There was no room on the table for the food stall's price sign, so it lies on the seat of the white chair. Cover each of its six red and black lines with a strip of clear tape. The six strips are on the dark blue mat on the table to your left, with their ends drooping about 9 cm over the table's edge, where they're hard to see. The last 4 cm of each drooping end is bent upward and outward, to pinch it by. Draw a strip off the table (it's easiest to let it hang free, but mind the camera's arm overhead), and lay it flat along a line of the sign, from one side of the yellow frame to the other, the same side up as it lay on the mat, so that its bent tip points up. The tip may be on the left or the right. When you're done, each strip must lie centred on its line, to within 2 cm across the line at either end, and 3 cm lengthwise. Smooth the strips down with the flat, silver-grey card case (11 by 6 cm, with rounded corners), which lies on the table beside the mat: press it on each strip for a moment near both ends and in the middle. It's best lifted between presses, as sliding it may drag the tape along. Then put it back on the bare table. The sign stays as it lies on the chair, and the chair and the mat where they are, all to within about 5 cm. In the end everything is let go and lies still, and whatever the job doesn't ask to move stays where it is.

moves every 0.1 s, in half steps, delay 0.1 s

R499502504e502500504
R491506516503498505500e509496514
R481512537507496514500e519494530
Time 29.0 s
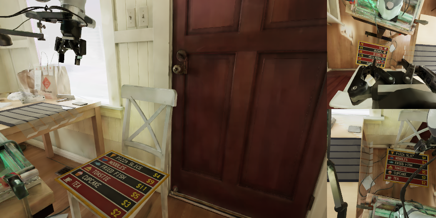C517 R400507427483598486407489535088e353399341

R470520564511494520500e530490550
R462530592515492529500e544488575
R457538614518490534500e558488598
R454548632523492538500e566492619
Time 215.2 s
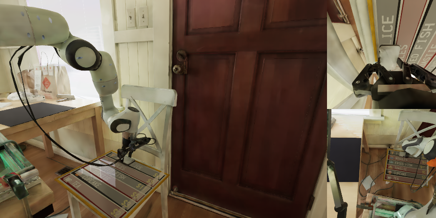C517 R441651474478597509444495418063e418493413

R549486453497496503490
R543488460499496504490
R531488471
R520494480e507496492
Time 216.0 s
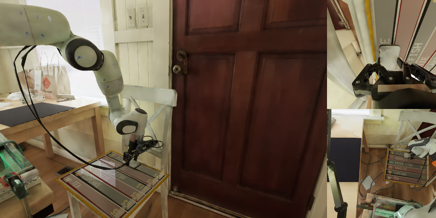C517 R449651467477597508445494417063e421494409

R500518497
R501518498
R503518497
R503512497
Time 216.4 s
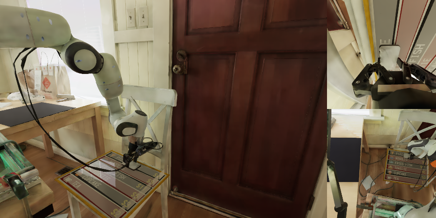C517 R449654466476597508445493417063e421496409

R503512497
R503512497
R503512497
R503512497
R503512497
R503512497
R501512496
R503490497
R503468497
R488462477
R474456454
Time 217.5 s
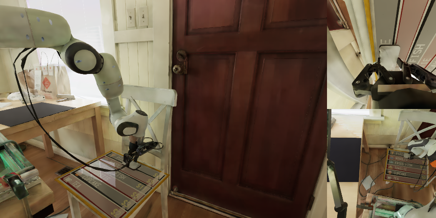C517 R449653467476597508445493417063e421495409

R458464432
R450472417
R460482428
R471488448
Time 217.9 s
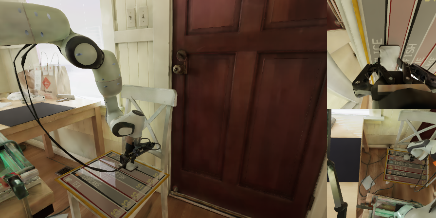C517 R444652459476597507445492417063e422491408

R484490470
R489490485
R491494486
R491500486
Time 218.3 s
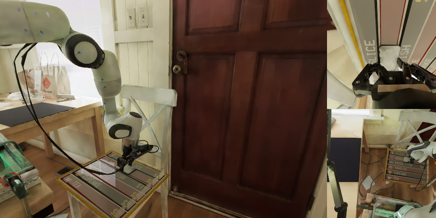C517 R443653457476597507445492417063e423490408

R491506486
R491510486
R491510486
R491510486
R491510486
R491510486
R491510486
R491510486
R492488488
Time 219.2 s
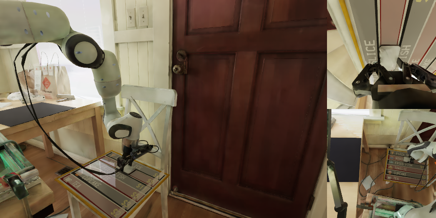C517 R443653457476597507446493416063e423490407

R492468488
R476460463
R459454440
R462456446
R456460438
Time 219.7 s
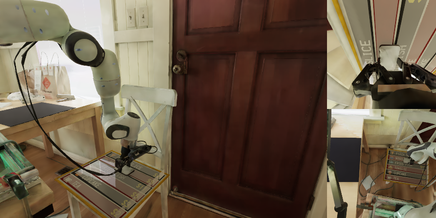C517 R440652451476597507445493417063e425487406

R453466432
R461474445
R470482461
R485486481
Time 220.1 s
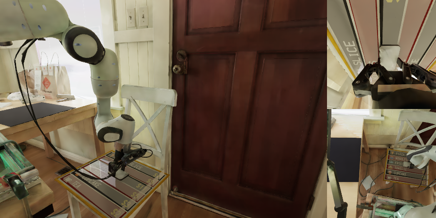C517 R435653443476597507445493417063e427485404

R491490492
R492494493
R492500493
R492504493
R492510493
R492510493
R492510493
R492510493
R492510493
R492510493
R492510493
R492488493
R492468493
R486460485504500498490
R481456476507500495490
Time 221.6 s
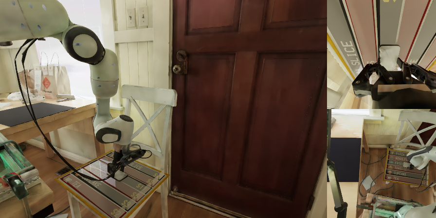C517 R434652442476597507445493417063e427485403

R477460469510500495490
R475468465512500495490
R480476472511500496490
R486484480508498497490
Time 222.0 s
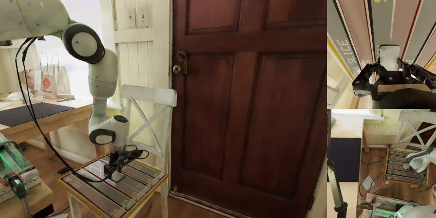C517 R431651438479597511445498417063e429484400

R492492493507498498490
R496498502
R496502507
R499504507
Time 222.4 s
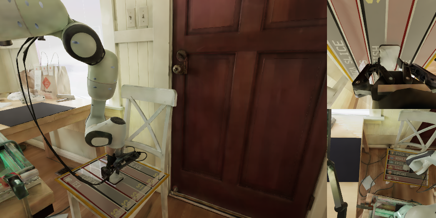C517 R430652436479597512445498416063e430484398

R503508508
R505510510
R505510510
R505510510
R505510510
R505510510
R505510510
R505510510
R505510510
R505510510
R505488510
R505466510
R491460486
R473454464
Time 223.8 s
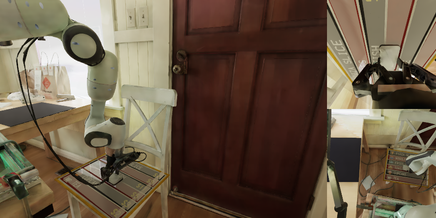C517 R430652436480597512445499417063e431485397

R459460440
R450466427
R461474445
R475482465
